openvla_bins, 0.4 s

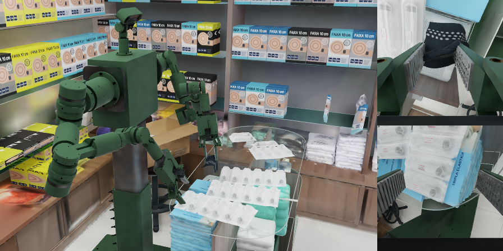R -14 264 1497, 40 67 62, -14 71 -69, 85. L 108 153 1834, 12 95 28, -99 9 12, 37. Base. Camera 858, 0 -94 -34

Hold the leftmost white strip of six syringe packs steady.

128 128 128 128 128 128 255 125 130 125 128 136 132 30 128 128 128
